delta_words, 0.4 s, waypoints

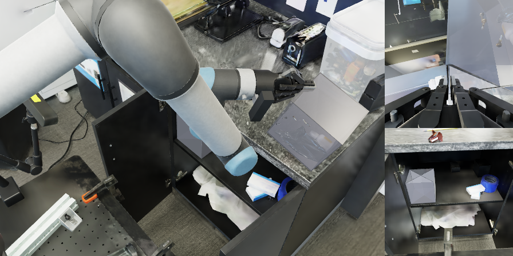R 290 601 697, 97 17 17, -20 96 18, 3. Camera 1179, 0 74 68, 100 0 0

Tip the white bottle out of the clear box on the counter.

R left 14 down 15 away 11 tipnear 6 tipright 7 close 3
